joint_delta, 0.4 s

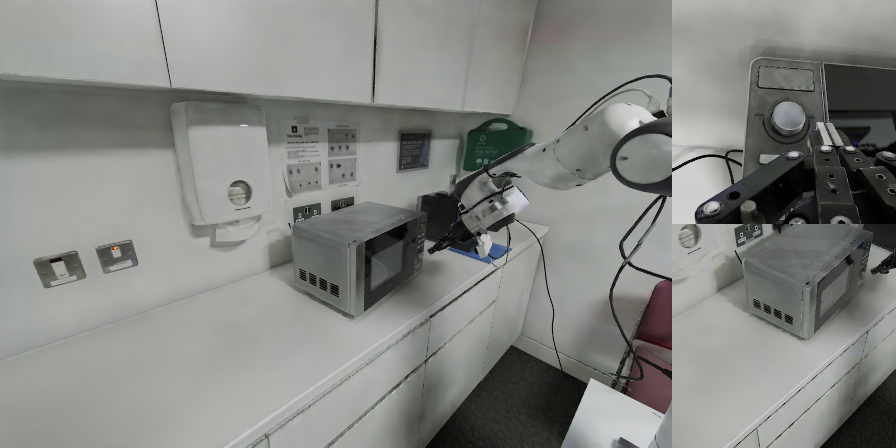R joints 7 11 -30 -121 75 148 -97, 644 -197 124, 68 20 -71, -29 96 0, 0. Camera 136 648 534, 75 -59 -31, -62 -78 -1

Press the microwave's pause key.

R487505509511513490488499
